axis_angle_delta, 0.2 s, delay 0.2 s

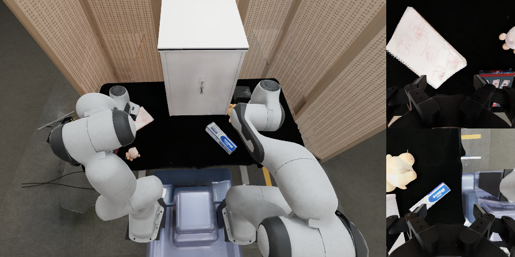R 332 -249 298, 0 0 -100, -100 0 0, 85. L 480 426 120, 10 18 -98, -99 9 -8, 85. Camera -146 19 1122, 51 -1 -86, 2 -100 2

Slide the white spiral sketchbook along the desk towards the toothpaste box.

left position: 6.5 1.9 -0.6; rotation: 0.21 0.05 -0.98 14.9; gripper: 8.5
